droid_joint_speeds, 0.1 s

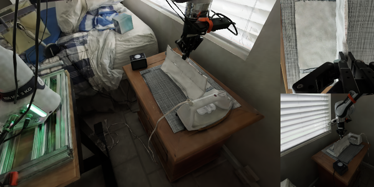R joints -2 42 -5 -94 4 129 -94, 644 -71 157, -15 0 -99, -99 5 15, 9. Camera 266 -504 542, 19 65 -74, 90 -42 -14

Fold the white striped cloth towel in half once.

[-0.04, 0.50, 0.03, 0.63, 0.01, -0.11, 0.01, 1.00]
